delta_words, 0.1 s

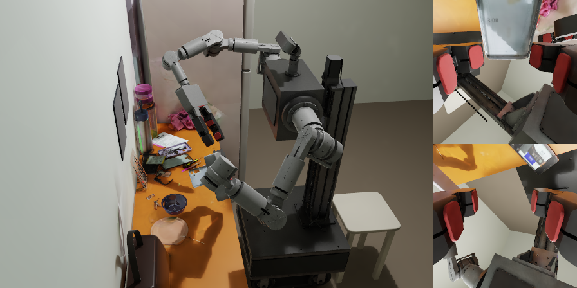R -8 1051 1568, 47 72 -51, 38 35 85, 106. L 41 1082 1377, 14 53 84, -25 -80 55, 63. Camera 1273, 0 56 83, 100 0 0

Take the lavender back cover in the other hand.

R left 3 up 7 near 13 tipnear 2 cw 1 L left 2 up 6 near 2 tipaway 2 ccw 1 close 11
